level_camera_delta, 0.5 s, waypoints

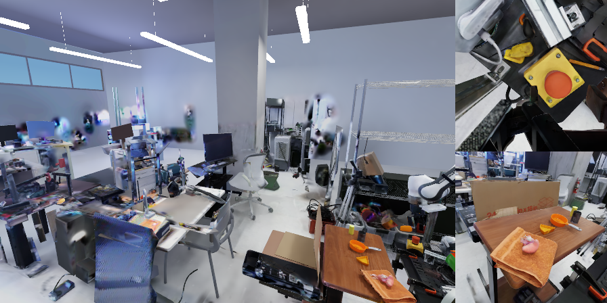R 1179 760 1171, 5 98 -17, -97 1 -26, 55. Camera 888, 0 22 98, 100 0 0

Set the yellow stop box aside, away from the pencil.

R497567498501506500501
